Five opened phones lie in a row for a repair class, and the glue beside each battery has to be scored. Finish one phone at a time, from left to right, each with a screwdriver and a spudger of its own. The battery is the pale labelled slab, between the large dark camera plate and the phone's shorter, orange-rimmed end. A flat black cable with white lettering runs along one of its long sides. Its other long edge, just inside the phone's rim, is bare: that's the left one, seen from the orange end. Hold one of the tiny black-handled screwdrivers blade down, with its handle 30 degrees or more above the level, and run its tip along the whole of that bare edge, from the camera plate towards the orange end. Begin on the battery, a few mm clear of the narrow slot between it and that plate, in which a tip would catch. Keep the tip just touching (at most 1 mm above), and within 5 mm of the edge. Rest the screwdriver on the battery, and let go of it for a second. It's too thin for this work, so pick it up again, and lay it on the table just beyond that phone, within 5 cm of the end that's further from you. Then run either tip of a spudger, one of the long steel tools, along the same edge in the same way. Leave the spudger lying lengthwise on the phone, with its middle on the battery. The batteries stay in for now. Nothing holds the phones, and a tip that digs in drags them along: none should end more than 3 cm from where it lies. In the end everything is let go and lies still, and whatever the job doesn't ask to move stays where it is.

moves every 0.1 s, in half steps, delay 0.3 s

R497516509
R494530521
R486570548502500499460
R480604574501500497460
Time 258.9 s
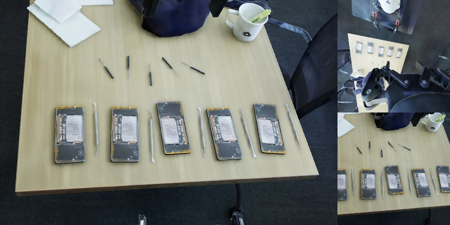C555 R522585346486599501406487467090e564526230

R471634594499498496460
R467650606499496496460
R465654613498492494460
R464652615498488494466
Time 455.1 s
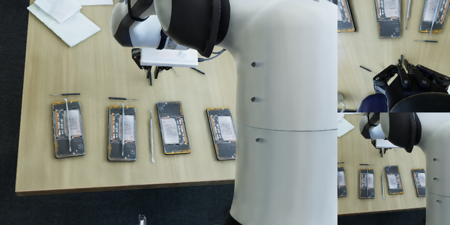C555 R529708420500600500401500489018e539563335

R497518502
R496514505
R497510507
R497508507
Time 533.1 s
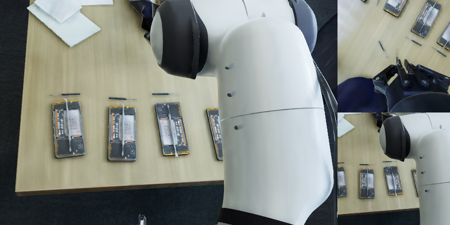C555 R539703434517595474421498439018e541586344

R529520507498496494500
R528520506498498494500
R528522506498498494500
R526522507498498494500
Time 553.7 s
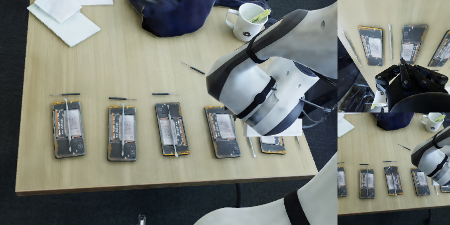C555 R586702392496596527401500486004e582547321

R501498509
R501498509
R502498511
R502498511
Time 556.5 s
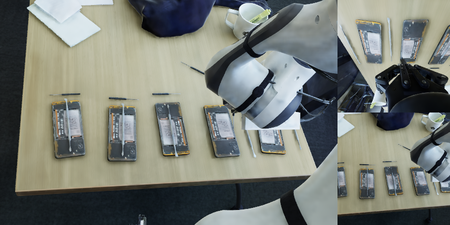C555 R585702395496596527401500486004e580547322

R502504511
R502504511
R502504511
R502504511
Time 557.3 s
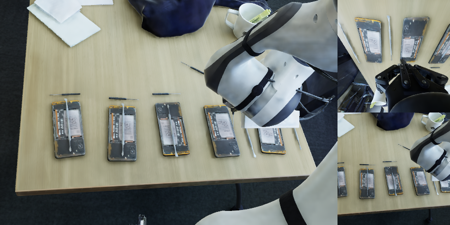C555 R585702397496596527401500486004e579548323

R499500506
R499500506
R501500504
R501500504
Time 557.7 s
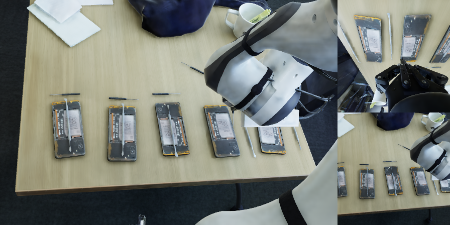C555 R585702398496596527401500486004e579548323

R501500504
R501500504
R501498504
R499498503
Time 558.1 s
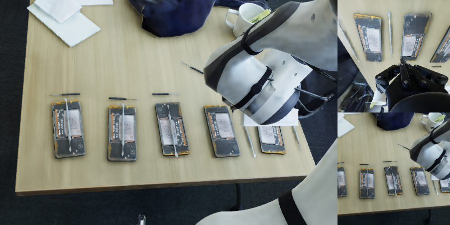C555 R585702398496596527401500486004e579549324

R498498504
hold
hold
hold
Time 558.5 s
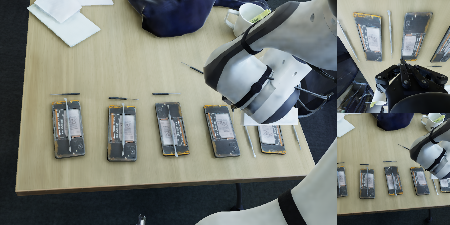C555 R585702399496596528401500486004e579549324

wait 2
R501500502
hold
R499500503
R498500504
R498500504
R498500504
R498502504
hold
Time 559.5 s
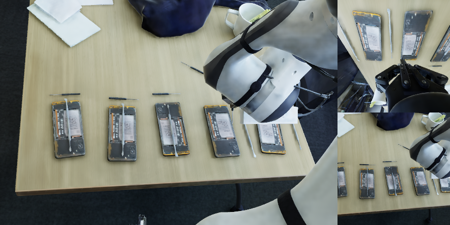C555 R585702400496596527401500486004e579549324

R499502503
R499502503
R498502504
R498500504
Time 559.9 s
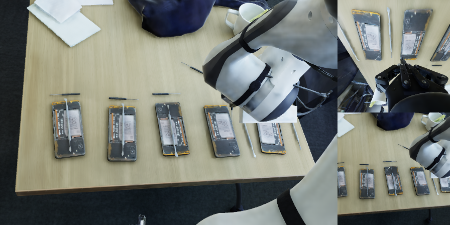C555 R585702400496596527401500486004e578549324

R498500504
R498500504
R498500504
R498500504
R498502504
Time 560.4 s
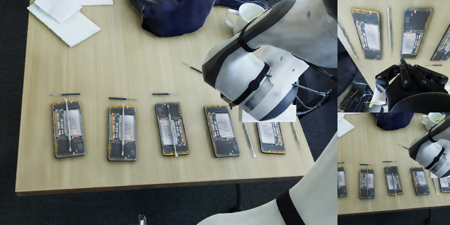C555 R584702401496596527401500486004e578549325

R499502503
R499502503
R499500503
R498500504
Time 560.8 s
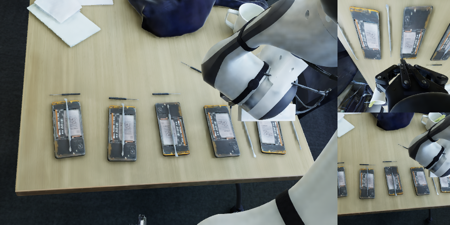C555 R584702401496596528401500486004e577549325

R498500504
R499500506
R501500504
R501500504
hold
R499500503
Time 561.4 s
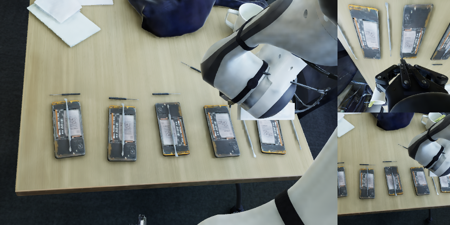C555 R584702402496596527401500486004e577549325

R499500503
R498500504
R498500504
R498500504
R501500504
hold
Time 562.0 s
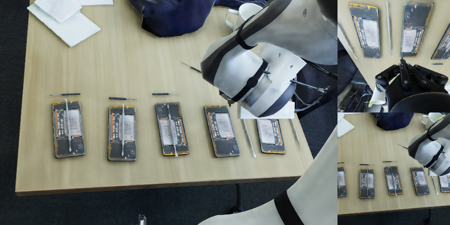C555 R584702403496596527401500486004e577550325

hold
hold
hold
hold
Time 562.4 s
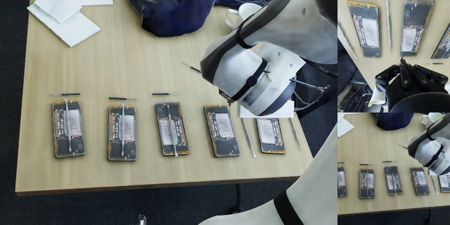C555 R583702404496596527401500486004e576550326

R498502501
hold
R499502503
R499502503
R501500504
R501500504
R501500504
R498500504
R498500504
R498500504
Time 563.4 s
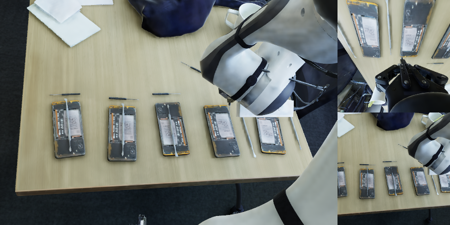C555 R583702404496596527401500486004e576550326

hold
R501500504
hold
R501500504
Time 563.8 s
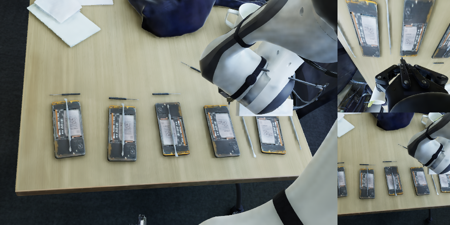C555 R583702405496596528401500486004e576550326

hold
R499500503
R499500503
R499500503
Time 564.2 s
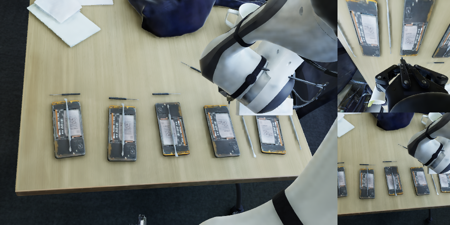C555 R583702405496596528401500486004e576550326

R501500504
R499500506
R499500506
R498500504
R499502503
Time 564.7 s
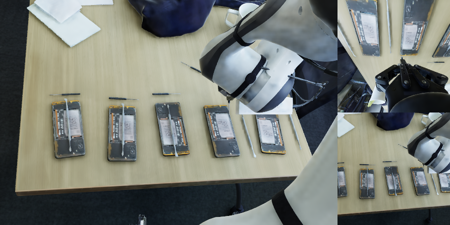C555 R583702406496596527401500486004e576551327

R499502503
R501500504
R501500504
R501500504
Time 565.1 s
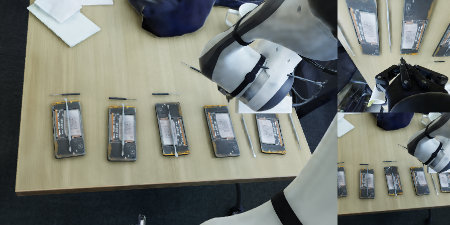C555 R583702407496596527401500486004e575551327

R499500503
hold
hold
hold
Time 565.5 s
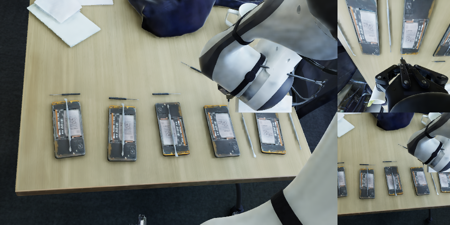C555 R583702407496596527401500486004e575551327

hold
R501484497
R501468494
R506444458
R511424418
R513440390500498500496
R512460384
R509480395502494499496
R507492413503492498496
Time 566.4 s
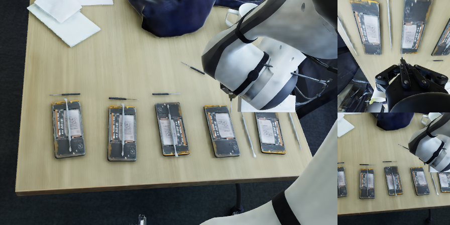C555 R584698404496596527401500487004e576548324

R502494441503492498496
R500500464505492497496
R498502482505492497496
R496506491507492496496
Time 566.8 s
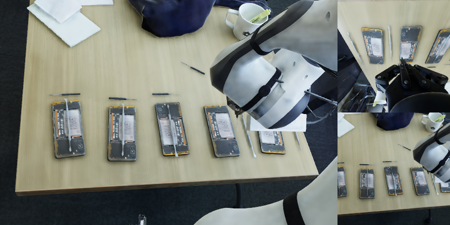C555 R586698390495597525401498488004e580543318

R496510493508492497496
R497508495506494498496
R496506498506494498496
R498500501506494498496
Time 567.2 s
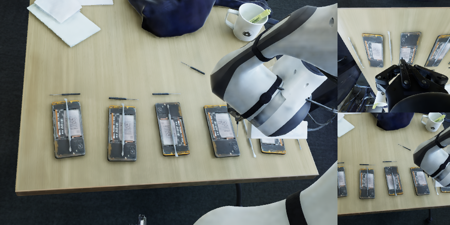C555 R586699387495597525401498487004e581543317

R498496504508494497496
R499496506508494497496
R499496506508494497496
R499498506506494498496
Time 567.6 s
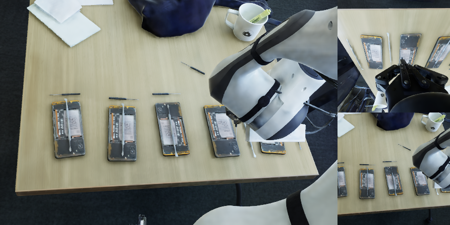C555 R586701386495597525401498487004e582544318

R497498507506494498496
R499498506506494498496
R499498506505496497496
R499498506503496498496
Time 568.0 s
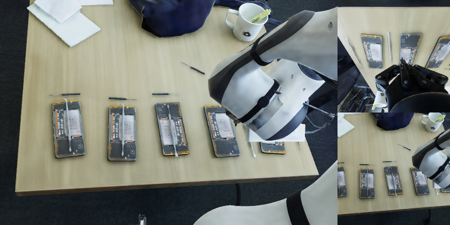C555 R586701387495597526401499487004e583545318

R499498506
R499500506
R500500507
R498500508
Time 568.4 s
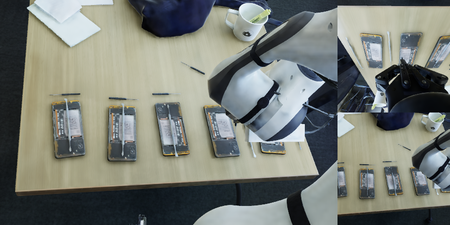C555 R586701387495596526401499486004e583545319

R497502507
R499502506
R499502506
R497502507
R497502507
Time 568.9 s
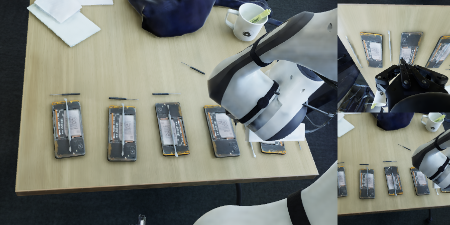C555 R586701388495596527401499485004e583545319

R499502506
R499502506
R501502504
hold
hold
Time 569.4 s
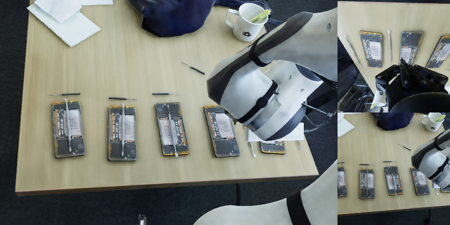C555 R586701388495596527401499485004e583546319

hold
hold
hold
hold
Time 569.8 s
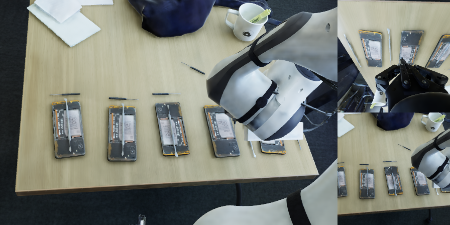C555 R585701389495596527401500485004e583546320

hold
hold
R500502500
hold
hold
hold
R501502502
hold
hold
hold
R500502500
hold
R500502500
R499502503
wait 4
R500502500
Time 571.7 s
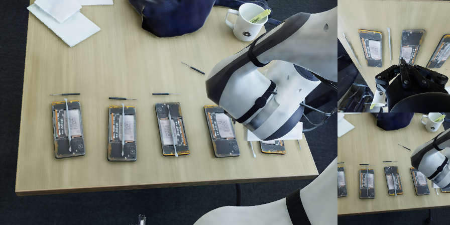C555 R586702389496596527401500485004e583547320

hold
R500500500
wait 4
R499498503
hold
R498500504
R498500504
R498500504
R498498504
R498500504
hold
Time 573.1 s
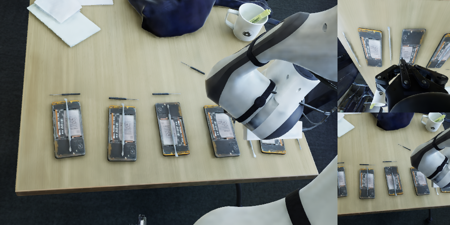C555 R586702390496596527401500484004e583547321

R498500504
hold
R498500504
hold
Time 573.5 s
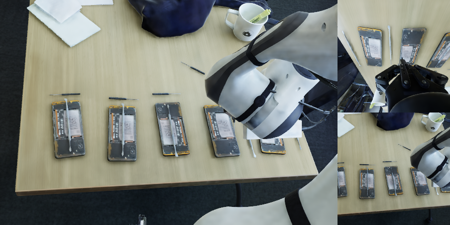C555 R585702391496596528401500484004e582547321

R497500502
R497500502
R497500502
R497500502
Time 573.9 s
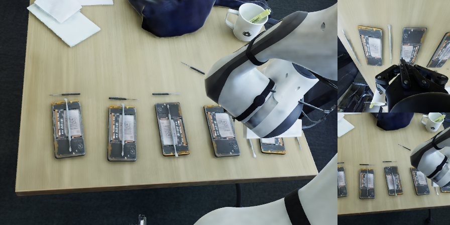C555 R586702391496596528401501484004e582547321

R497500502
R497500502
R495500503
R495500503
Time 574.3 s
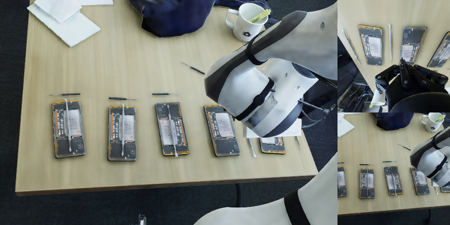C555 R586702392496596528401501484004e582547321

R495500503
R496500501
R496500501
hold
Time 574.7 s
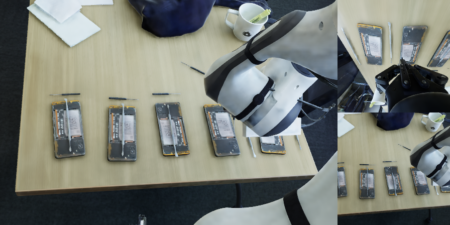C555 R585702393496596528401501484004e582548322

R496500498
R496500498
R496500498
R498500497
R498500497
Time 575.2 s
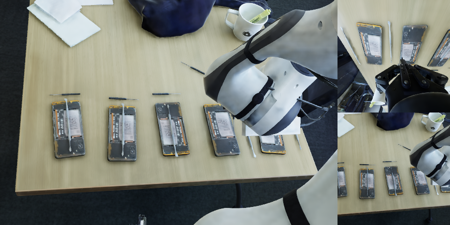C555 R585702393496596528401501484004e582548322

R498500497
R497498495
R498498497
R498498497
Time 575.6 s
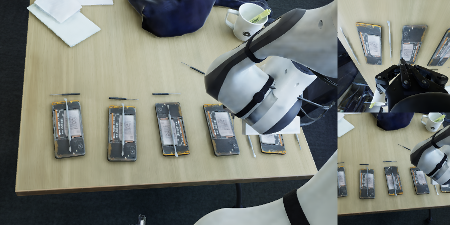C555 R585702393496596528401500485004e582548322

hold
R499498498
R500498500
R501498502
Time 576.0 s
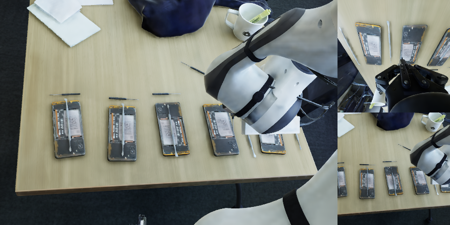C555 R585702393496596527401500485004e581548322

R501498504
R501498504
R502498506
R502498506
R501498509
R501498509
R501498509
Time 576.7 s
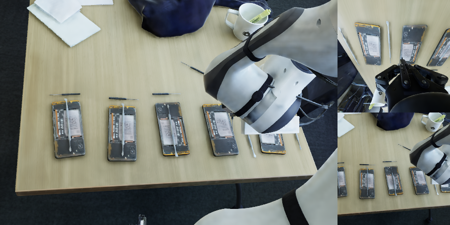C555 R584702393495596527401500485004e581548322

R502498511
R502498511
R501498512
R502498511
R501500509
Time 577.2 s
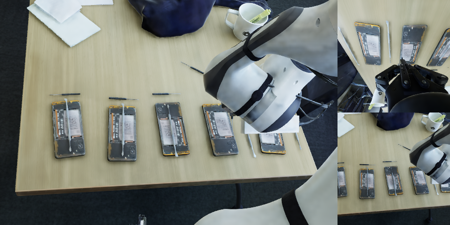C555 R584702393495596527401500484004e581548322

R501500509
R503500508
R502500506
R502502506
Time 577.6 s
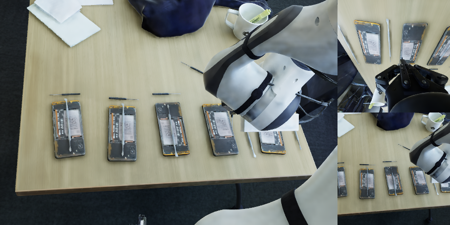C555 R584702395495596527401500485004e580548322

R500502507
R500502507
R500502507
R500502507
R502502506
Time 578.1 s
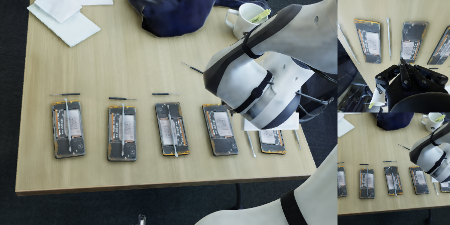C555 R584702395496596527401500485004e580548322

R502504506
R502504506
R500504507
R500504507
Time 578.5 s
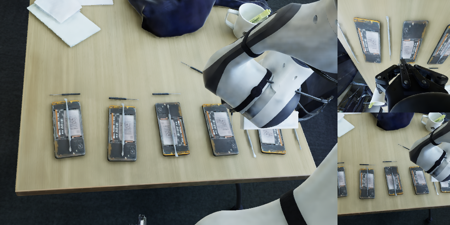C555 R584702396496596527401500485004e580548323

R500504507
R500504507
R502506506
R502506506
R502506506
